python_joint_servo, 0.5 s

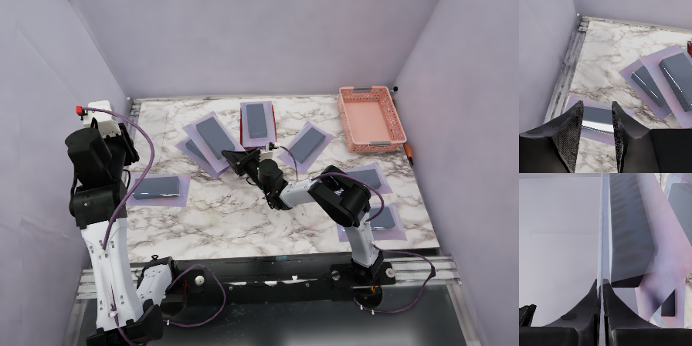R joints 48 121 60 64 13 88, 381 121 160, 81 58 4, 3 2 -100, 2. L joints 12 54 76 -39 2 -1, 285 365 369, 94 18 -30, 19 -98 1, 29. Camera -148 45 959, 49 -3 -87, -4 -100 1
right.servo_j([0.840, 2.114, 1.040, 1.118, 0.219, 1.543])
right.gripper.move(0.002)
left.servo_j([0.212, 0.949, 1.334, -0.681, 0.030, -0.009])
left.gripper.move(0.029)

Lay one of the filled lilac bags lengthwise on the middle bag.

right.servo_j([0.739, 2.097, 1.061, 1.167, 0.434, 1.491])
right.gripper.move(0.000)
left.gripper.move(0.030)
